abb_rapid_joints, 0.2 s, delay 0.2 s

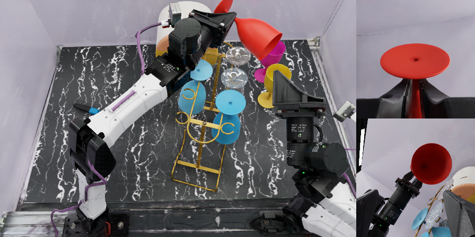R joints 40 33 30 37 38 46, 240 -206 413, 89 -4 45, 40 -40 -83, 91. L joints -44 110 110 2 -16 -83, 441 -103 428, 88 -47 4, -8 -8 99, 10. Camera -173 23 951, 51 2 -86, -1 -100 -3
T_ROB_R: MoveAbsJ [40.4,33.1,30.4,36.9,37.9,45.9], vmax, fine, tool0;
T_ROB_R: g_MoveTo 90.6;
T_ROB_L: MoveAbsJ [-44.3,109.7,110.2,1.9,-15.8,-82.9], vmax, fine, tool0;
T_ROB_L: g_MoveTo 9.9;

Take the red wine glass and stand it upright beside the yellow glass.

T_ROB_R: MoveAbsJ [40.5,33.1,30.4,37.0,37.9,45.9], vmax, fine, tool0;
T_ROB_R: g_MoveTo 91.0;
T_ROB_L: MoveAbsJ [-47.4,108.7,113.1,-0.6,-19.9,-87.9], vmax, fine, tool0;
T_ROB_L: g_MoveTo 0.0;
